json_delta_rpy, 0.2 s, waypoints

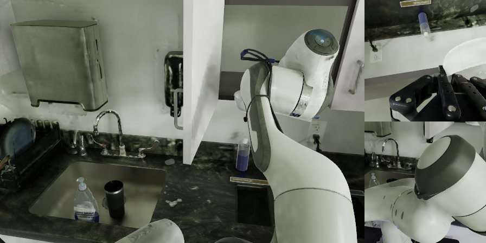R 424 -356 504, 74 6 -67, 11 97 20, 9. Camera -404 -139 835, 89 7 -45, 7 -100 0

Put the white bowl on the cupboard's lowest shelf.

{"arm": {"position": {"x": 30.7, "y": -25.3, "z": 46.1}, "rotation": {"roll": 0.6, "pitch": 0.0, "yaw": 0.0}, "grip": 0.00}}
